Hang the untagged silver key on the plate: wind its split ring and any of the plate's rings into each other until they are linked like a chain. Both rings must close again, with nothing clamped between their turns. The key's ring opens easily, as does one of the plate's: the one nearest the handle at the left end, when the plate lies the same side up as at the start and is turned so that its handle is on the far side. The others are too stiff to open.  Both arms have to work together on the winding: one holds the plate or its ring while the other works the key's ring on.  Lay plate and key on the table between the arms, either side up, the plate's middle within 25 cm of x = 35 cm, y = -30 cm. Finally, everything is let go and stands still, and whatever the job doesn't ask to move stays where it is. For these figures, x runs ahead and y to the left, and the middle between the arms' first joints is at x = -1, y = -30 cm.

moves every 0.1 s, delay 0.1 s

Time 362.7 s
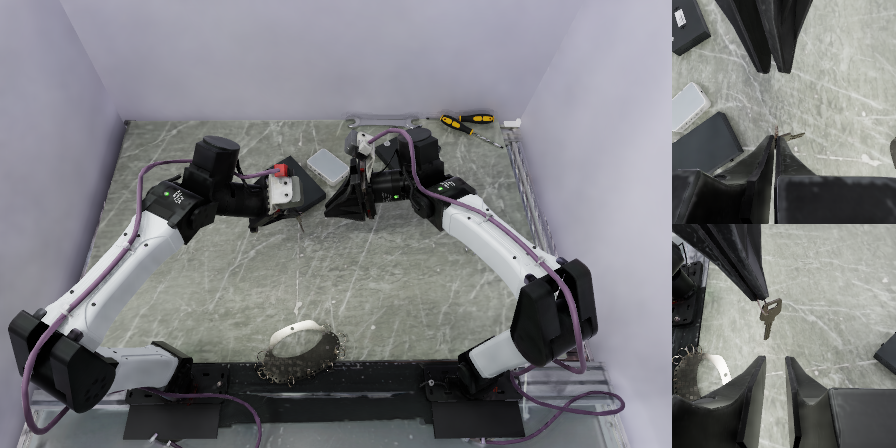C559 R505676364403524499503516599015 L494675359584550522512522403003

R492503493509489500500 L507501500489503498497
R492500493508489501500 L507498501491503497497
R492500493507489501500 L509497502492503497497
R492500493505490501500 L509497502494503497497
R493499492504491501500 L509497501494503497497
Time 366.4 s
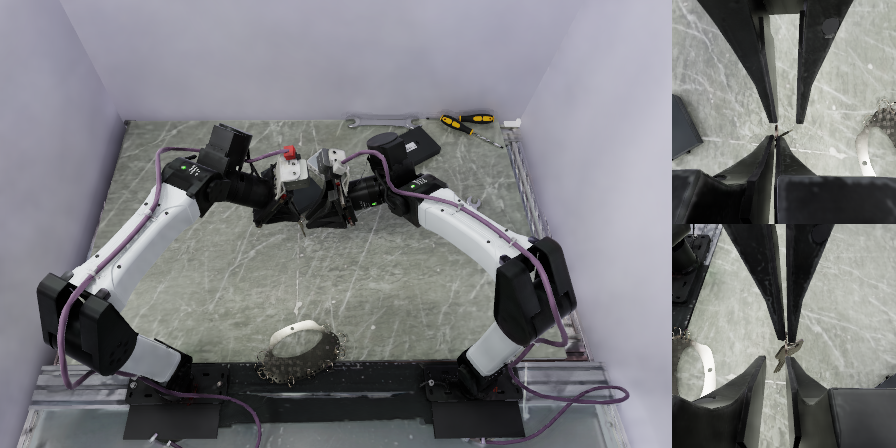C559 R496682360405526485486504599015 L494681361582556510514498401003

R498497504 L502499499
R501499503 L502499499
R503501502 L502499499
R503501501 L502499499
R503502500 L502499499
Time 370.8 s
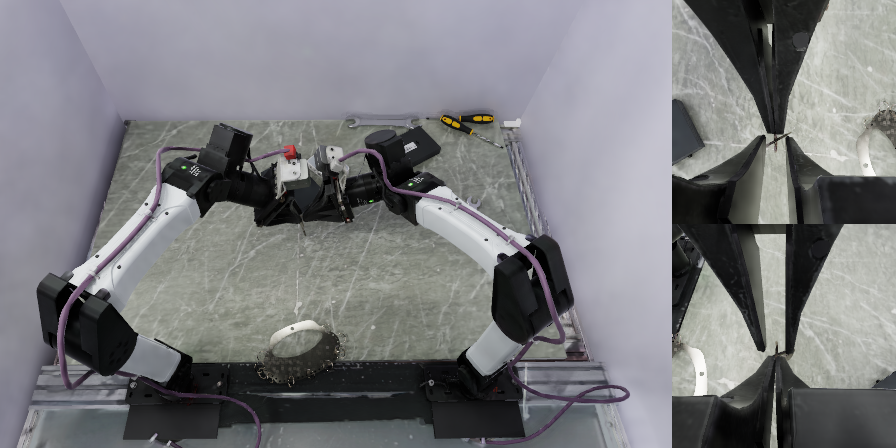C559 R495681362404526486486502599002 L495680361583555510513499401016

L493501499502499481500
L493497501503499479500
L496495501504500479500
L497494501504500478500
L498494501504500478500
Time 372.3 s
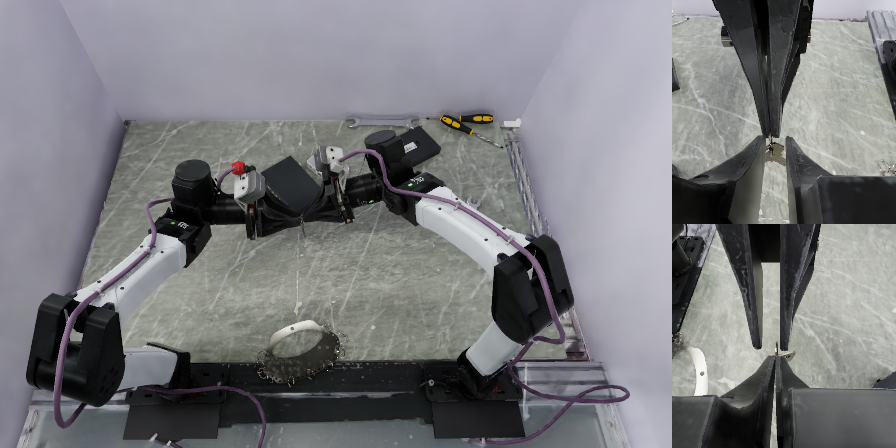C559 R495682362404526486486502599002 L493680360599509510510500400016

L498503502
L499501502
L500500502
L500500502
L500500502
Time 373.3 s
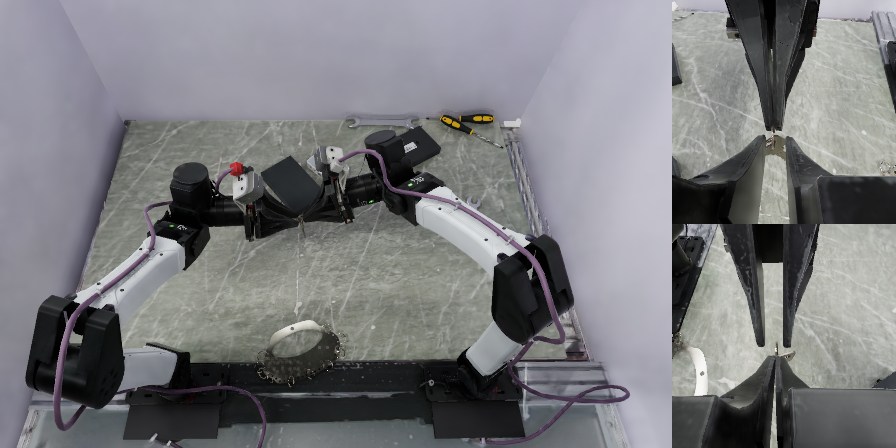C559 R495682362404526486486502599002 L493681360599509512512499401016

L500501500500501502500
L500502501500501503500
L499502501500501505500
L499500503500500505500
L500497504501500504500
L500498503501500503500
L500498502
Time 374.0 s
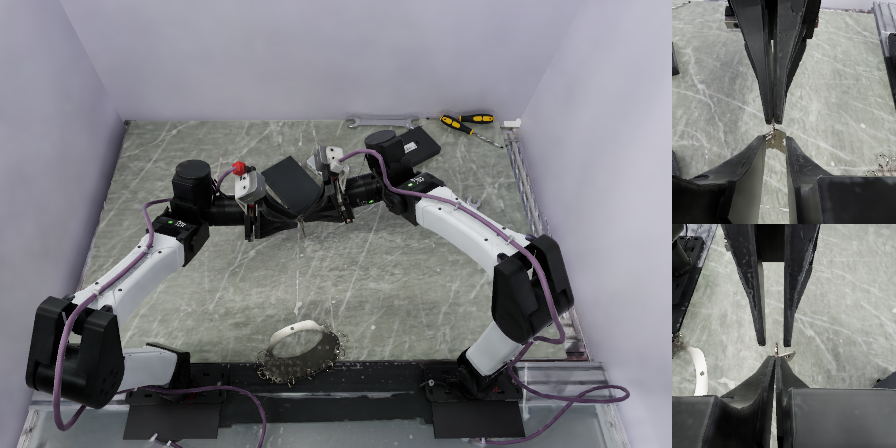C559 R495682362404526486486502599002 L492682360598513512513497401016

L500497503
L501495503
L501495503
L501498502
hold
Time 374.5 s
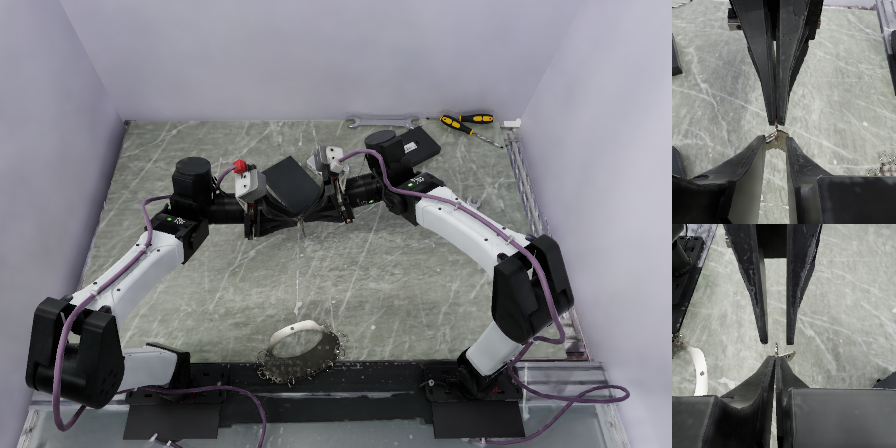C559 R495682362404526486486502599002 L492682361598514513513499401016

L500502500
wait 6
R499500500500500498499
R499500500501500496499
R498500500501500494499
R497498500501500494499
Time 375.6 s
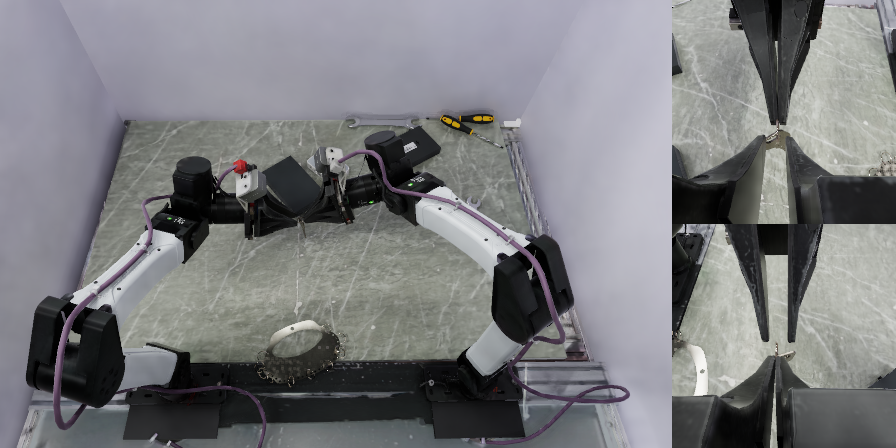C559 R495682362405527487487502599002 L492682361598515512513499401016

R496496501502500496499
R497497499501499497499
R496497498
R495495498
R495494498
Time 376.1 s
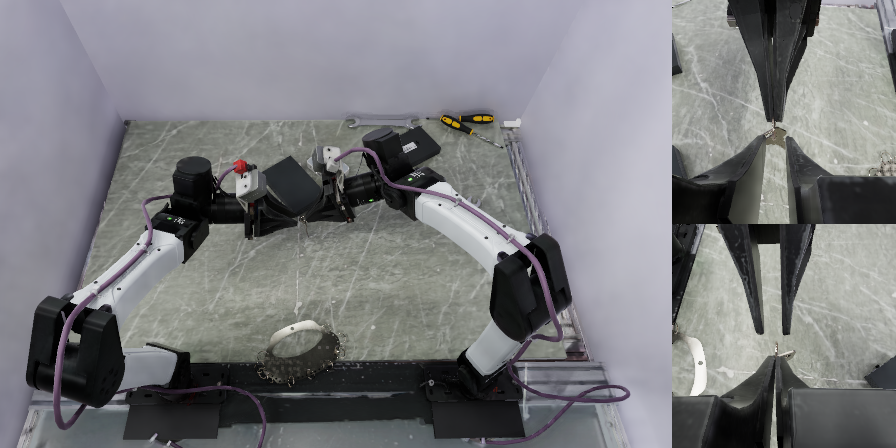C559 R496683363406532488488503599002 L492682361598515512513499401016

R495494498
R497497499
hold
hold
hold
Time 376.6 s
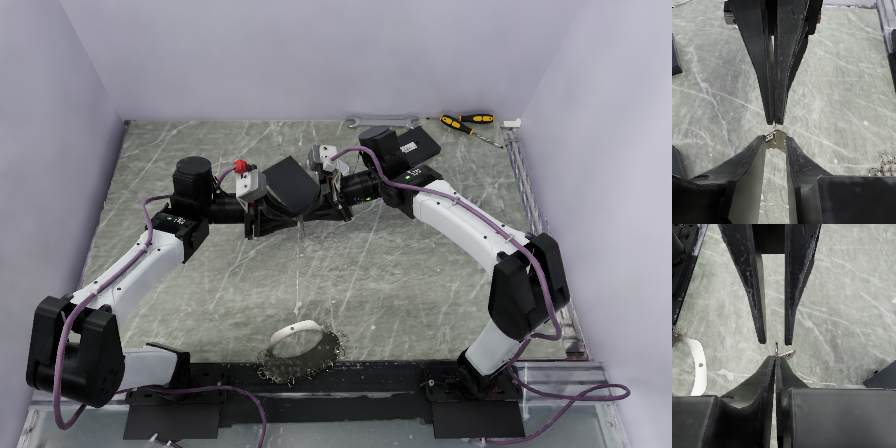C559 R494682362406532487487502599002 L492682361598515512513499401016

hold
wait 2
L500500500500500500493
L500500500500500500493
L500500500500500500494
hold
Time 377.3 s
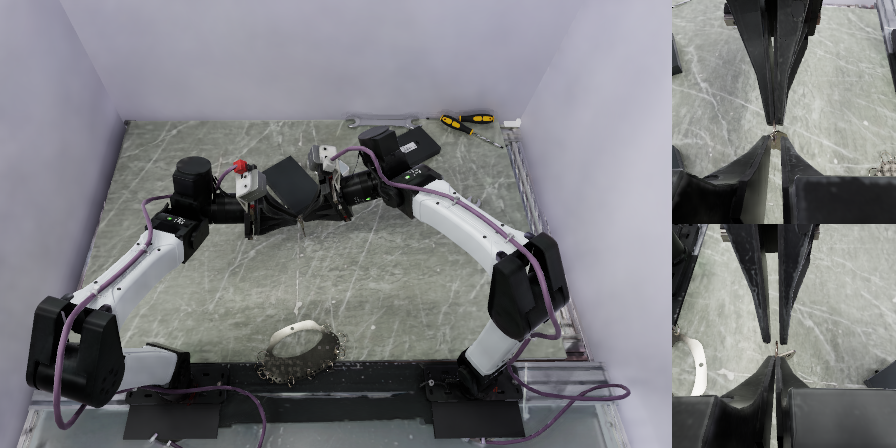C559 R494682362406532487487502599002 L492682361598515512513499401009

hold
hold
L500500500500500500492
L500500500500500500492
hold
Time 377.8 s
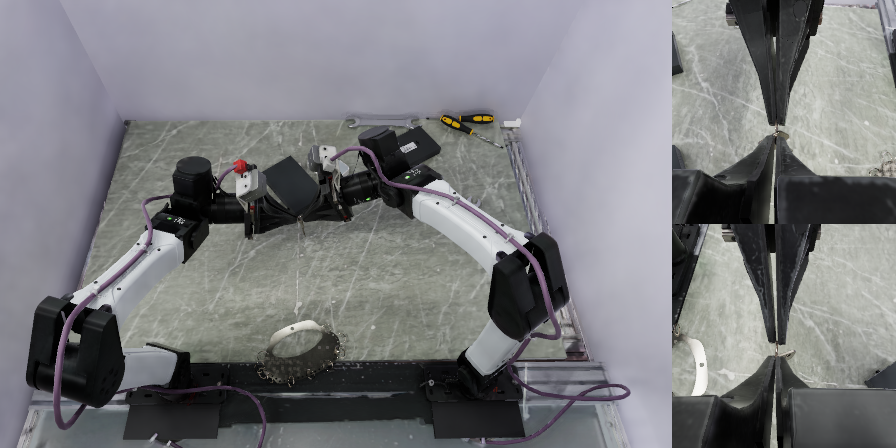C559 R494682362406532487487502599002 L492682361598515513513499401003

hold
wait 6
R500499501500500500514
R500499501500500500508
R500499501500500500507
hold
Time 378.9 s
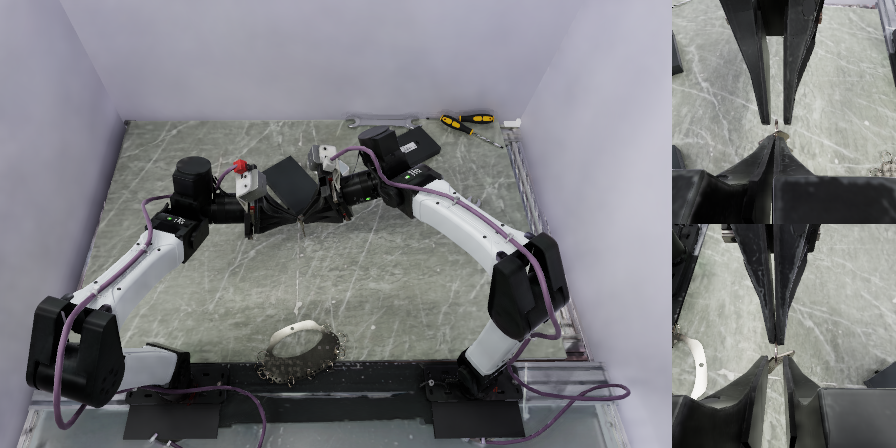C559 R494682362406532487487502599011 L492682361598515513513499401002

hold
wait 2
R500501499500500500508
R501501499500500500508
R501501499500500500507
hold
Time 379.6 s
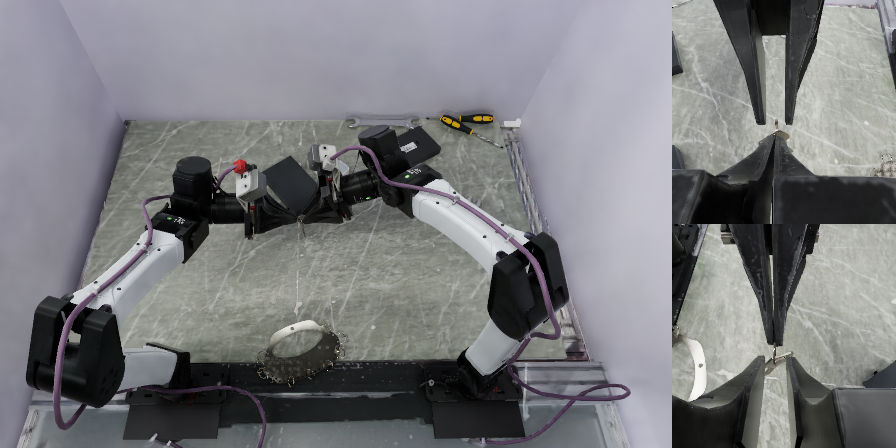C559 R494682363406532487487502599016 L492682361598515513513499401002

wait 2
R509497500
R517493501
R524490501 L493503500498496502498
R530485501 L485506501496491505498
R523487489500498498500 L477509500494486507498
R514489477502497495500 L472510501494482509498
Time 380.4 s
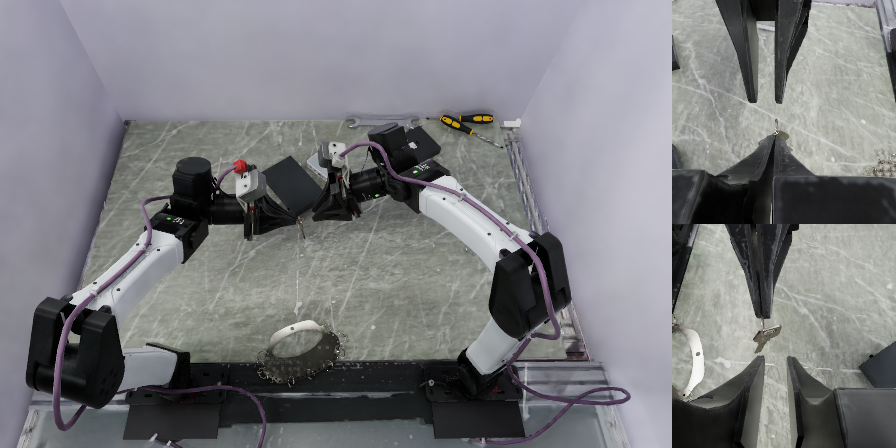C559 R499683365407534489489503599017 L492682360598515513513497401002

R507496467502496492500 L469513502493480510498
R504502466502496489500 L469519502492480511498
R503509467502498487500 L468524502490480511498
R504513469501499486500 L468526502489480512498
R504515471502500486500 L468525501489480512498
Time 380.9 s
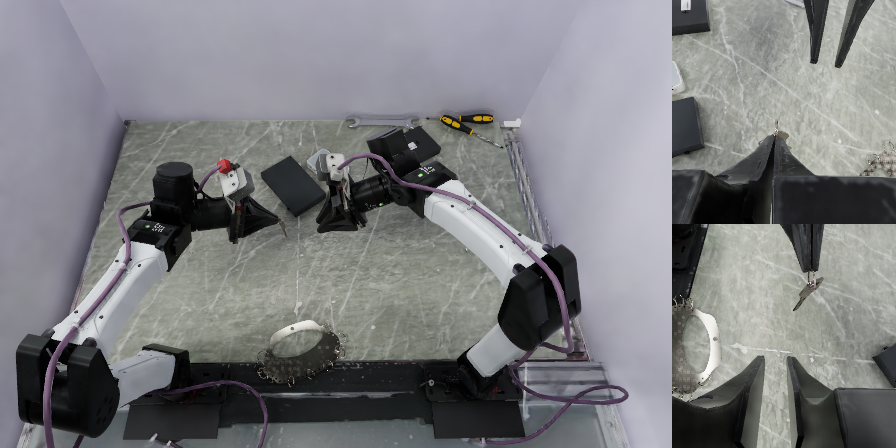C559 R501682357410541486485501599017 L483682361592524529532494405002

R504516470502500486500 L467525500489480512498
R503521470502500485500 L467523500490479512498
R503524470501501484500 L466522500491479512498
R502527471500501484500 L466521500491479512498
R501527472500502484500 L465521500490479511498
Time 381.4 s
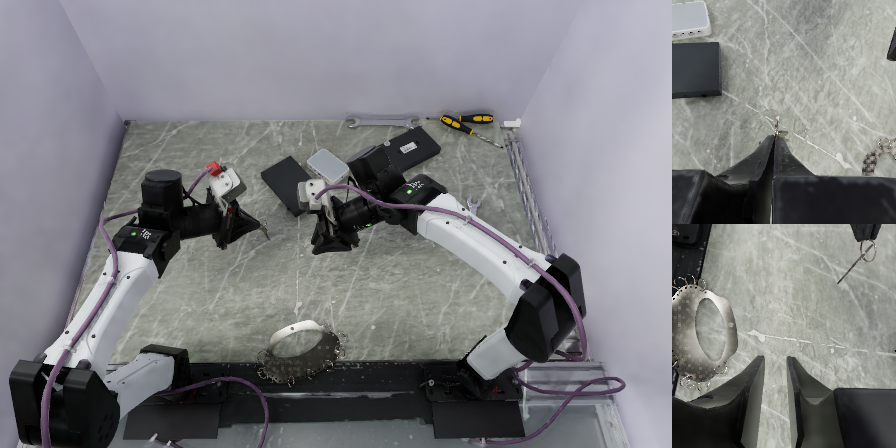C559 R499686346418555486482499598017 L472687361580539546553489416002

R499528472500502484500 L465521501489479511498
R497528472500503484500 L465520500489479511498
R495530472500503484500 L465518500490479511498
R494533474500504484500 L465514500491479511498
R491538475500504483500 L465511501492479511498
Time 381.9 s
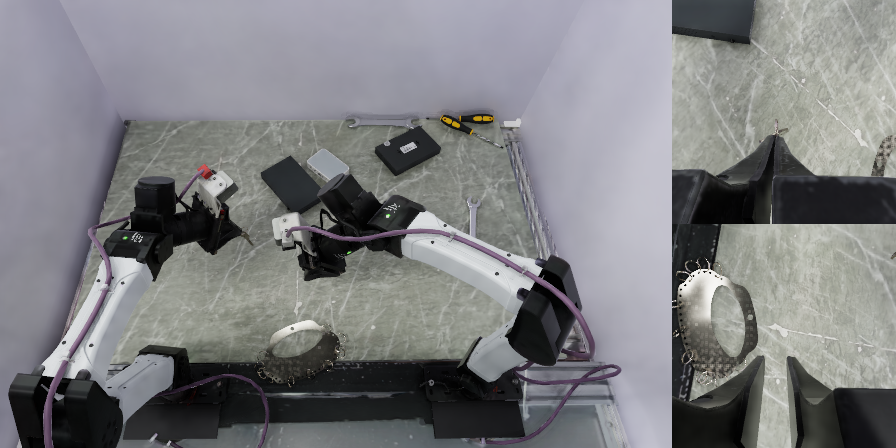C559 R494693335427567486479498598017 L462694361565553555570488430002

R489542477500504482500 L465509501493478511498
R486542478501504483500 L464507502493478511498
R483540479502505484500 L464506502494478511498
R480535480503505486500 L463505502494478510498
R476531481503505488500 L463506502494478510498
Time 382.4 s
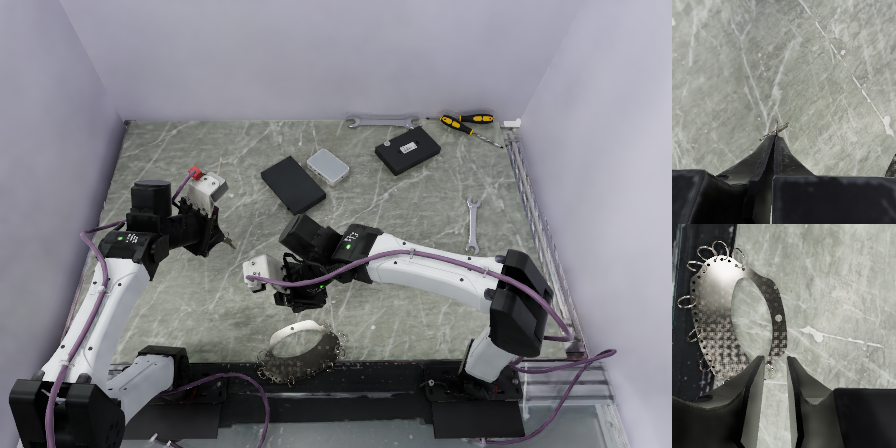C559 R489708324443581485477502597017 L452698360546565560584491446002

R480518490503505493500 L471504501495483508498
R479515492503504494500 L473503502496484508498
R481513493503504495500 L475503502496485508498
R479514490503503495500 L475503502496485508498
R487513491502503495500 L479502502497487506498
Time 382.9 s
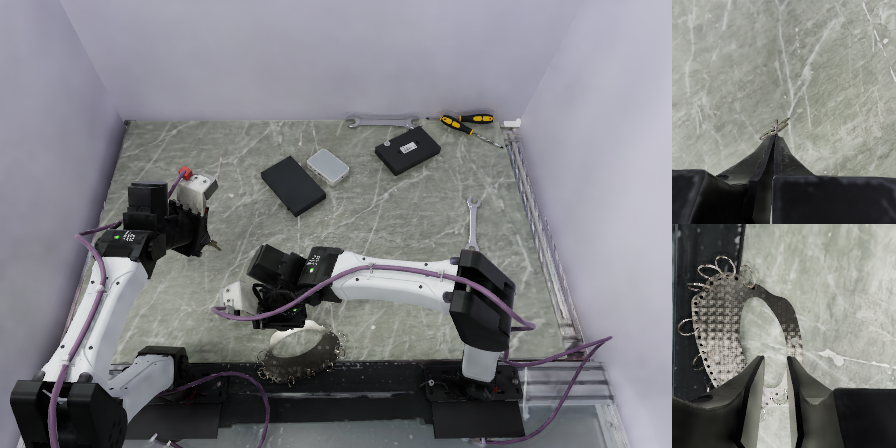C559 R481718318453587487478502597017 L445701360531572562592495460002

R490511492502503496500 L484499502498490505498
R490507496502504497500 L488498503500493503498
R489506496502503497500 L490497503500494503498
R489507494502502497500 L491497503500495502498
R492507495501502496500 L492497503500495502498
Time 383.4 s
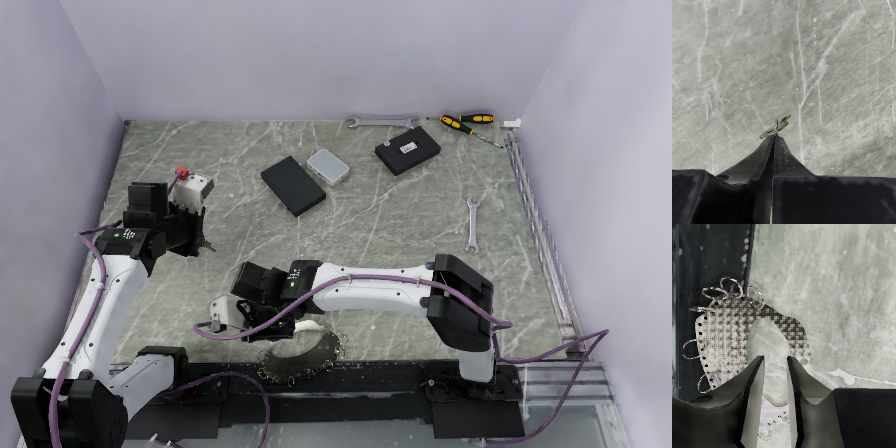C559 R477722314457589489478501598017 L442702360525574562594497466002

R494507496501502496500 L493497503501496502498
R495505496501502496500 L495498502501497501498
R497506495501502496500 L497499500
R499506495501502496500
R501504496501502496500
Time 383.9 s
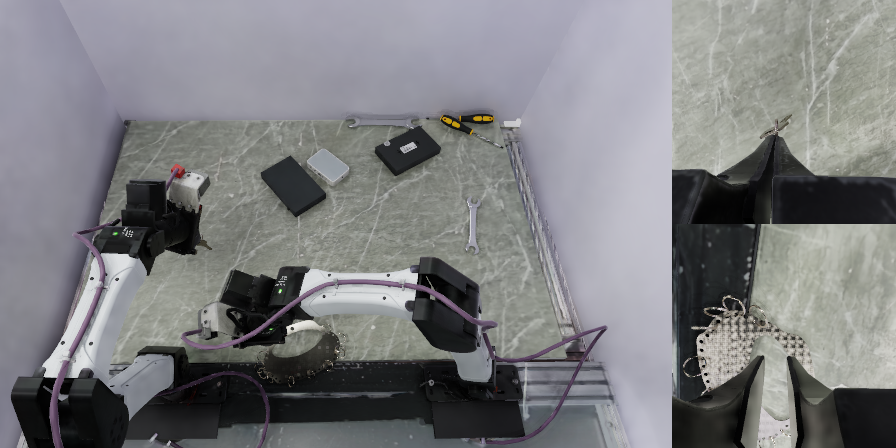C559 R474725313458590490478501597017 L440701361521575563595499470002

R502502499501502497500
R502501500501502497500
R502500500500502498500
R502500499500502498500
R503501499
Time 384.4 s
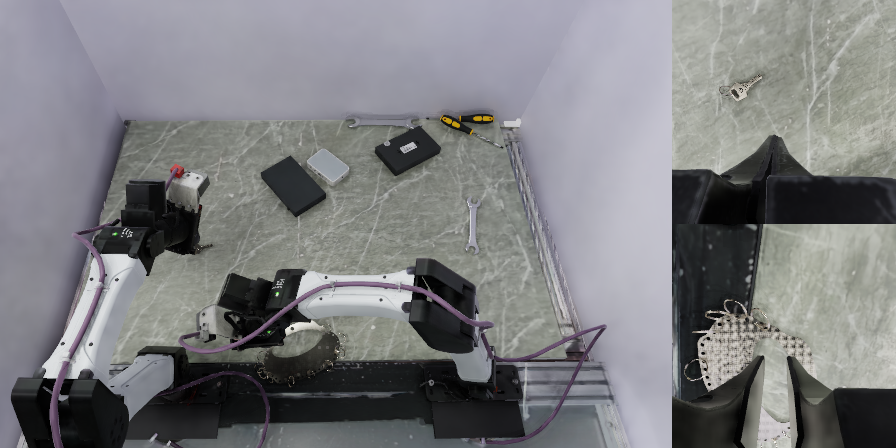C559 R474725312459591490478501598017 L440701361521575563595499470000

R503501499
R502501499
hold
hold
hold
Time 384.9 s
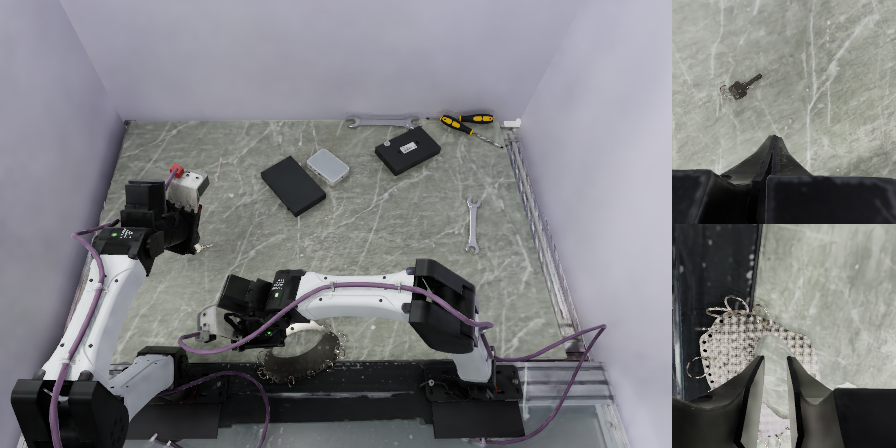C559 R475726312461592491480501598017 L440701361521574564595499470000

hold
L497506503498494496514
L493511506497487493506
L489516508496480489507
L487521510495477487500
L486525510494475486505
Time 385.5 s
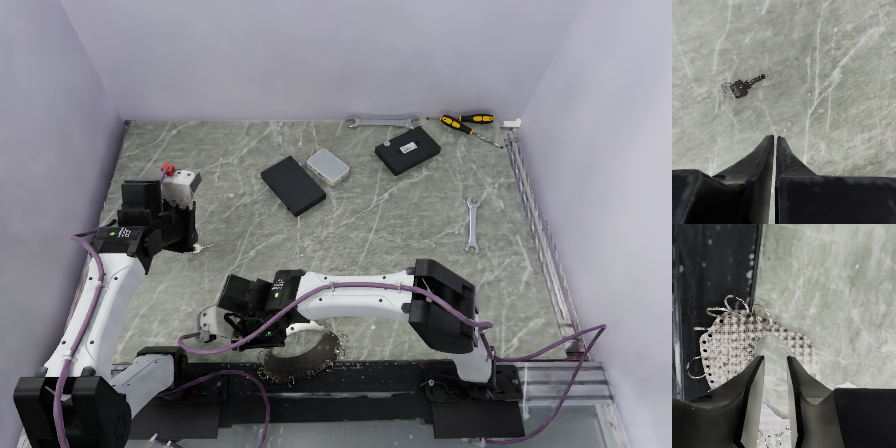C559 R475726312461592491480501598017 L438701362519574565597494478004

L486526511494474486500
L487526511495474486505
L486527511495473486500
L485528511495473487505
L484528511495472487500
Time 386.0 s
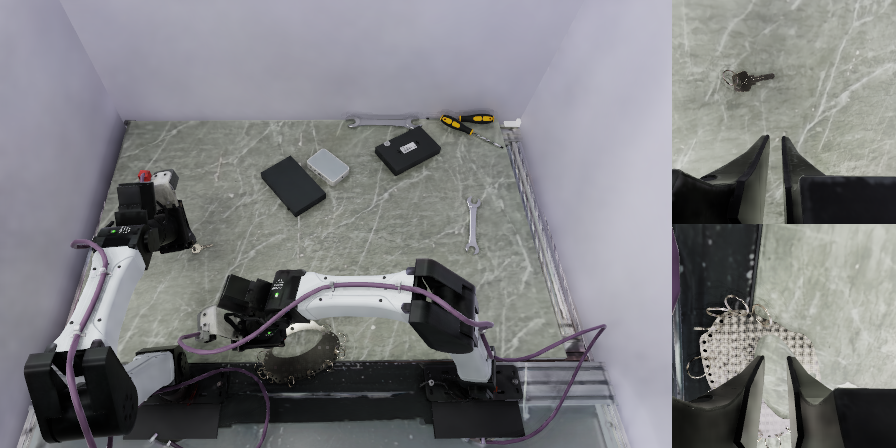C559 R475726312461592491480501598017 L433710365512577563596476512010

L485530511495473487505
L484531511496472487500
L485530510496474488506
L486528509496476489500
L488523508497480491500
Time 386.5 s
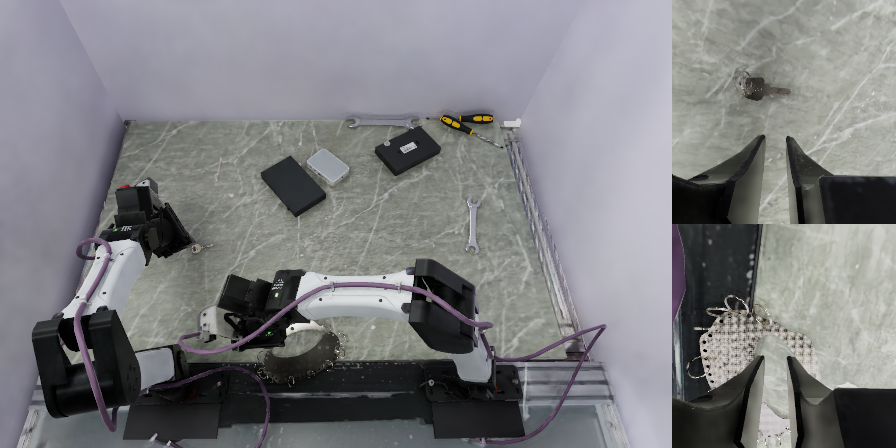C559 R475726312461592491480501598017 L428719368505580560583463542017

L492517506498486494500
L493516504499488496500
L494516502498489497500
L493518501497489497500
L492519500497490496500
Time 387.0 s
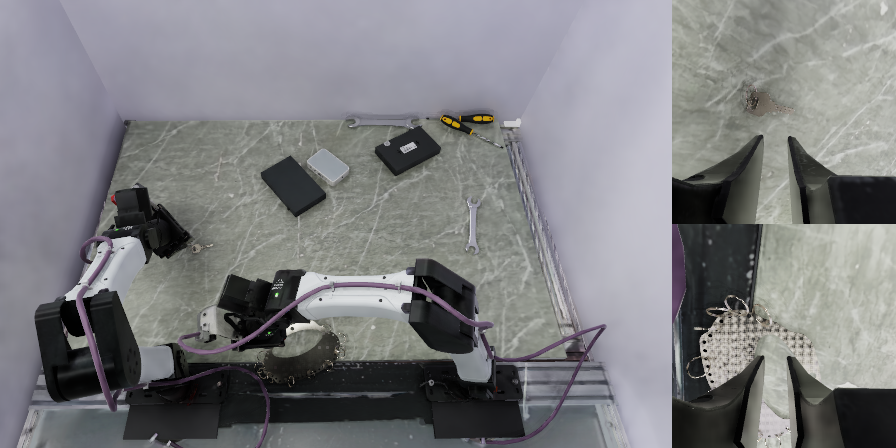C559 R475726312461592491480501598017 L426723371502580560572457554019

L492518500497490497500
L493518499497490497500
L495515499497492498500
L496513498497494499500
L496512497497496500500
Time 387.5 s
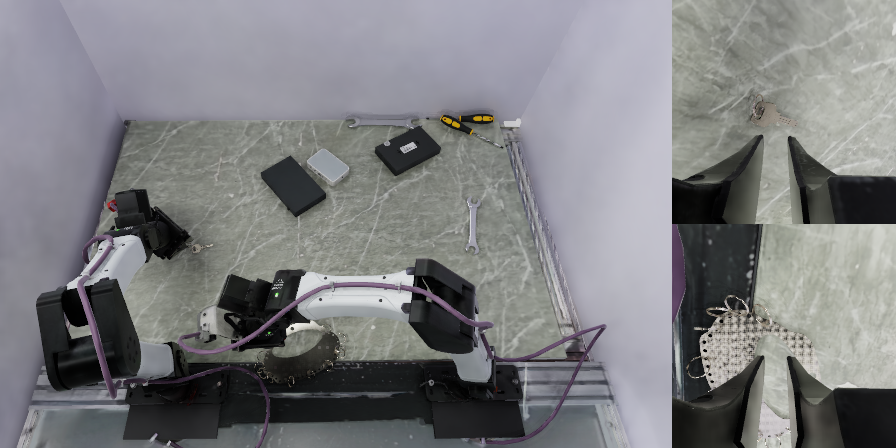C559 R475726312461592491480501598017 L424726372500581559565455562019

L497510497498497500500
L497510496498498501500
L497510496498498501500
L497510496497499501500
L498507497
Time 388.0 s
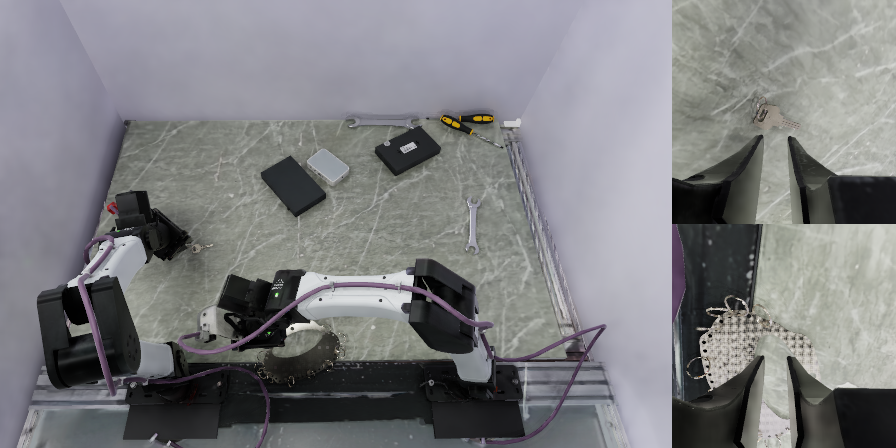C559 R475726312461592491480501598017 L424728371499581558563455563019

L499503499
hold
hold
hold
hold
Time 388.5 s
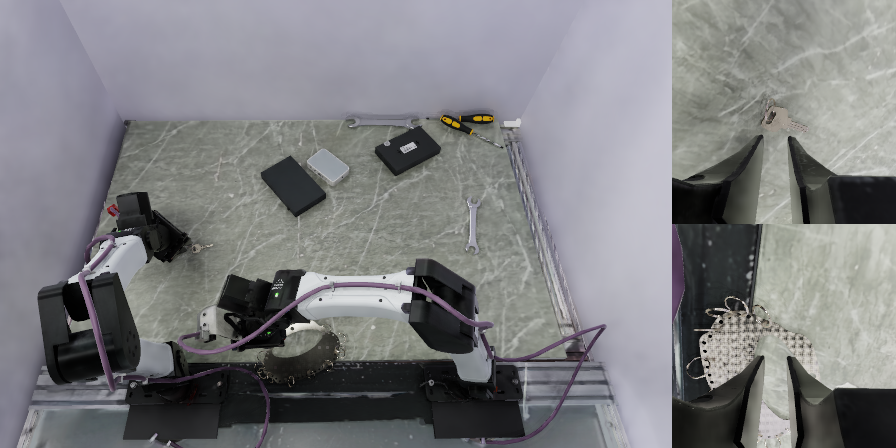C559 R475726312461592491480501598017 L423729371498582557563457565019

L500503502
L500507503
L500507503
L500509504
L500507505
L500507506
L500508505
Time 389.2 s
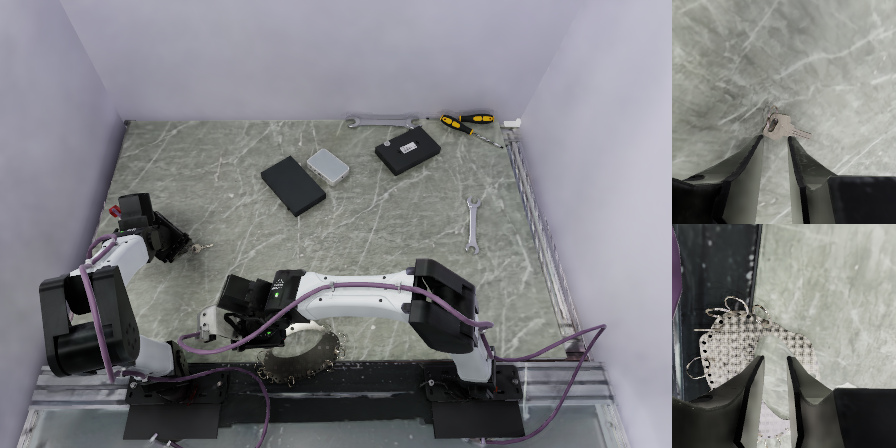C559 R475726312461592491480501598017 L423732372498582557563457565019

L500508505
L501508505
L501506504
L501503503
L500501502
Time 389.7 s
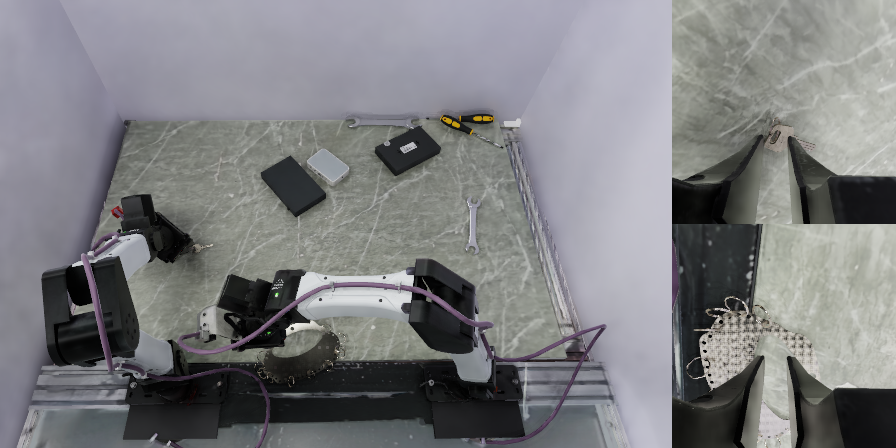C559 R475726312461592491480501598017 L423734373498582557563457565019

hold
hold
hold
hold
hold
hold
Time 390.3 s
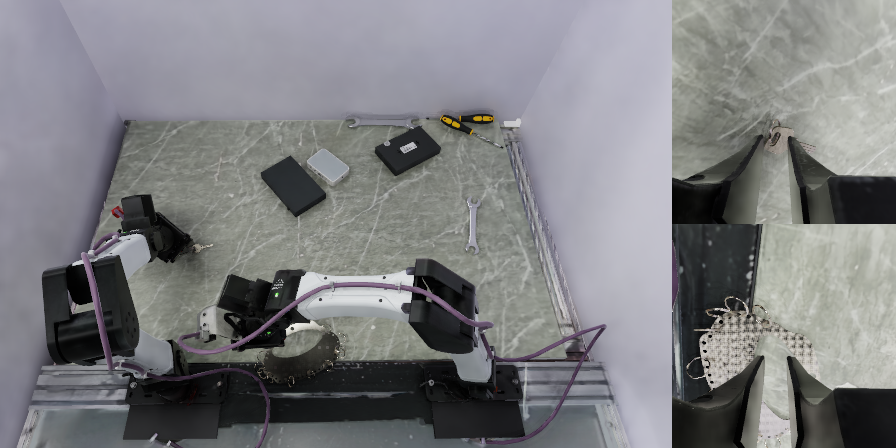C559 R475726312461592491480501598017 L423735373498582557563457565019

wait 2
L500501502
L501502503
L501502503
L500501502
L500499502
L500499502
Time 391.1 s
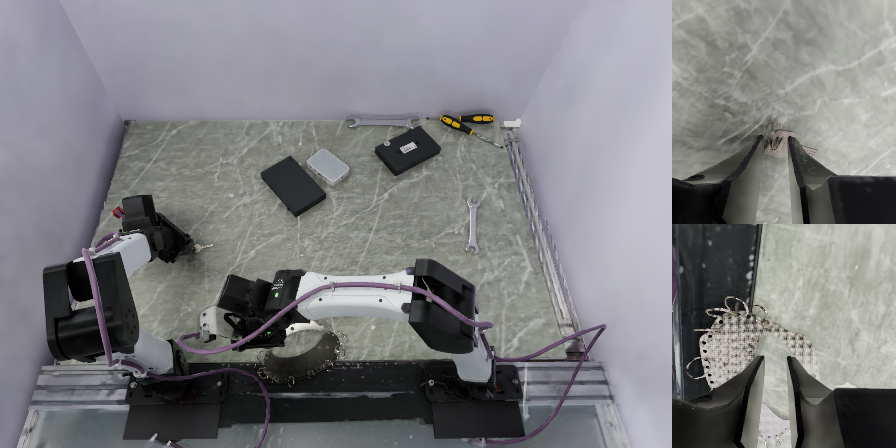C559 R475726312461592491480501598017 L423736374498583556563457565019

hold
L501499502501500500492
L501498502501500500492
L501498502501500500490
L501499501
L502499501
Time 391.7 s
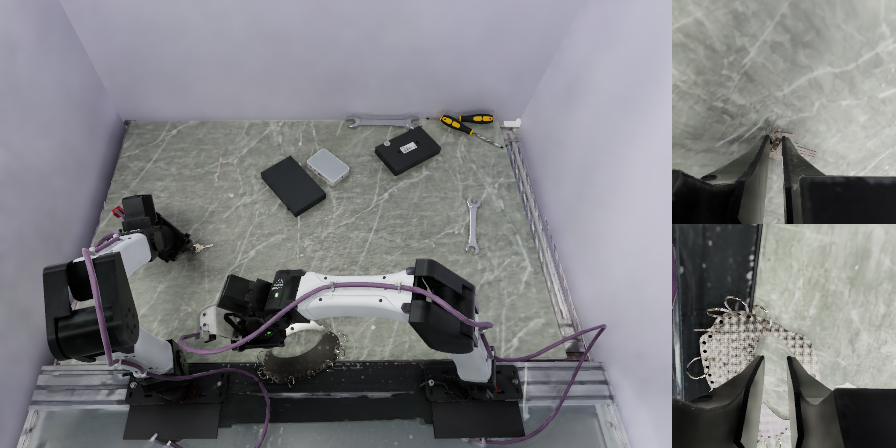C559 R475726312461592491480501598017 L422736374498582557563456565008

hold
hold
hold
L502499500500500500495
L501499500500500500495
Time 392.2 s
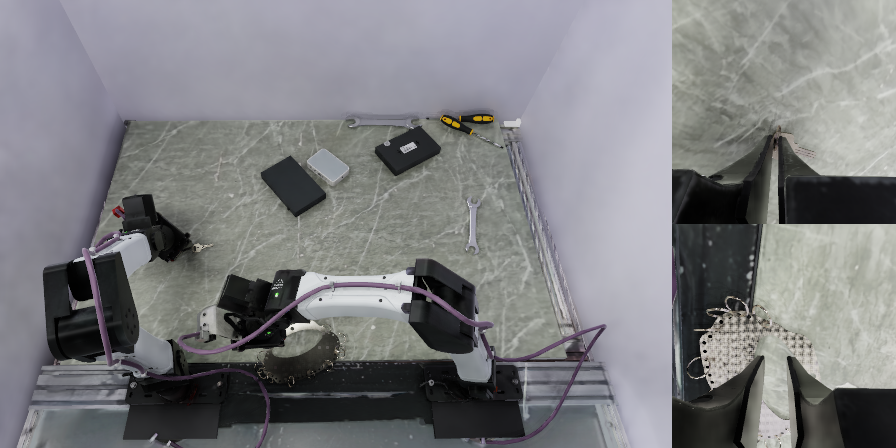C559 R475726312461592491480501598017 L423735374498582557563456565005

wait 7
L500494499500501501497
L500489499501503502497
L502483499502504502497
L503478498503505503497
L507476497505511506497
